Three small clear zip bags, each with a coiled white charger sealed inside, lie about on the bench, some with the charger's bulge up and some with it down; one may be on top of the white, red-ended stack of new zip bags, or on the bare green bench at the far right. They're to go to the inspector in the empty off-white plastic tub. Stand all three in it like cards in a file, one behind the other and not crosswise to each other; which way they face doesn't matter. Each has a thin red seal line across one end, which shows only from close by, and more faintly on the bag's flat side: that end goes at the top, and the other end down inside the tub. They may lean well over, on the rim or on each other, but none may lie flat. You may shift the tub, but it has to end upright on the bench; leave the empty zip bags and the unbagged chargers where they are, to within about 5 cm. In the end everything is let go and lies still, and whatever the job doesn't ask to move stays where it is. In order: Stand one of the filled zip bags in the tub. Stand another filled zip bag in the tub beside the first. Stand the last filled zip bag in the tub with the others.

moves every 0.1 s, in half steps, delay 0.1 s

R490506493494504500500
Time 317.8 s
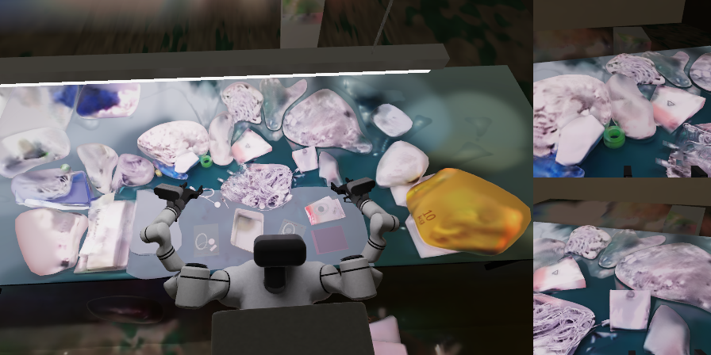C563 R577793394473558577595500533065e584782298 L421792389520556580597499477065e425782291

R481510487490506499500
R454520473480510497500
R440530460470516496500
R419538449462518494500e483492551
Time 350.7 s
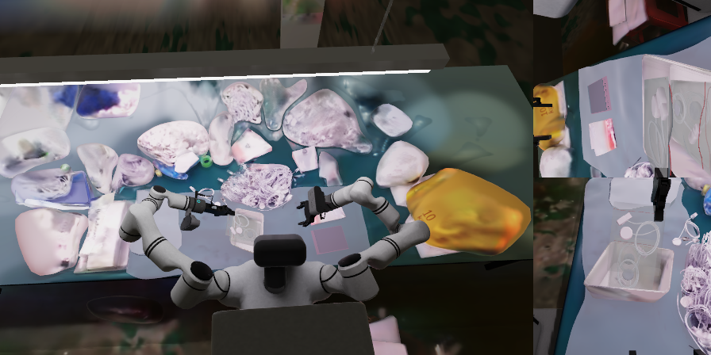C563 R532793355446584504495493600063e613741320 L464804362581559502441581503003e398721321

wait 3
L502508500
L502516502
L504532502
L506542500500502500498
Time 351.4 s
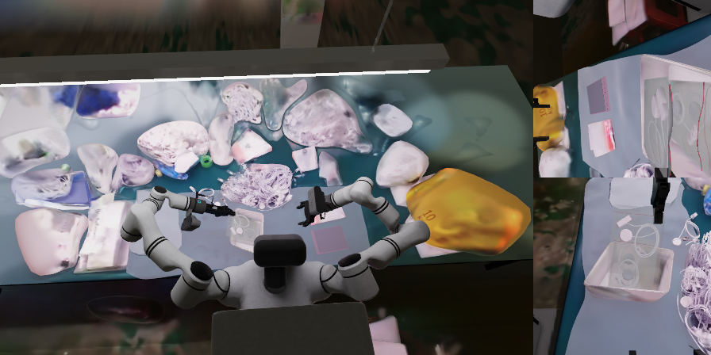C563 R532793355446584504495493600063e613741320 L465807362581559502441581504003e399724322

L508548499
L512548499
L512538499
L510526499
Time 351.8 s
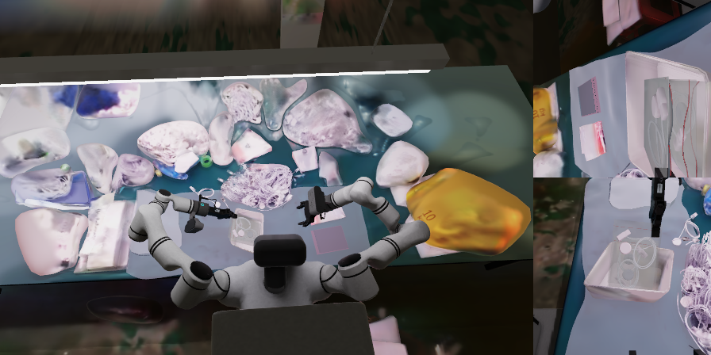C563 R532793355446584504495493600063e613741320 L467816362581559501441581504003e401730323

L506516498
L504510500
L500504502500500502514
L500502500500502502512
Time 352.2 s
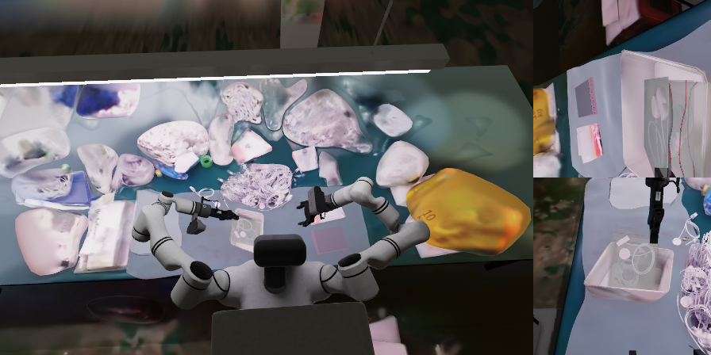C563 R532793355446584504495493600063e613741320 L467819362581559501441581504005e402733324

L500498502500500500509
hold
hold
hold
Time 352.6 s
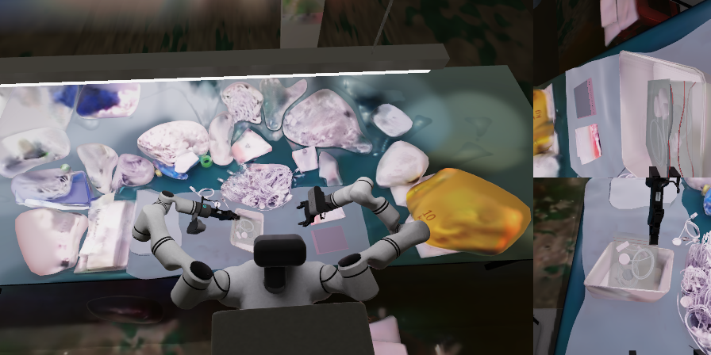C563 R532793355446584504495493600063e613741320 L467819362581559501441581504013e402732324

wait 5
L494496500
L490492499
L476484498
L464478498
L445472490500500500540
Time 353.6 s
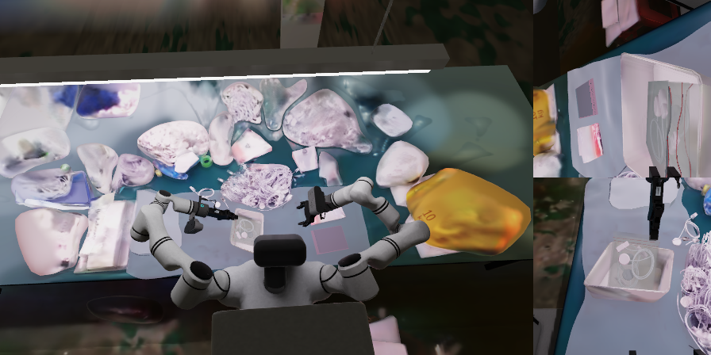C563 R532793355446584504495493600063e613741320 L463816362581559501441581504013e401731323

L431466482500500500540
L416464473500500502538
L406464464500500502520
L414472462500500502509
